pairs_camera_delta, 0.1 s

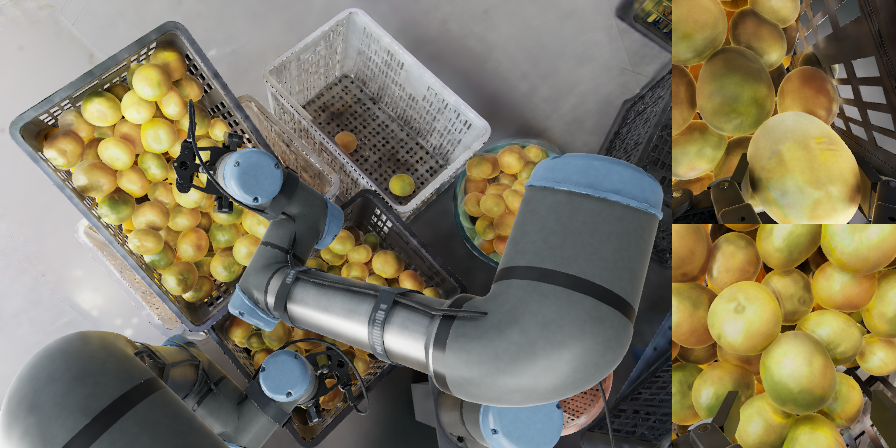R -224 -100 927, -38 -11 92, 16 -99 -6, 87. L -56 352 1001, 8 40 91, 38 84 -40, 65. Camera 1332, 6 -30 -95

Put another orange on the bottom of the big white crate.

R: position x=-3 y=+0 z=+9 rotation rx=+0.0 ry=+0.1 rz=+0.3 grip=+1 | L: position x=+0 y=+2 z=+4 grip=-40
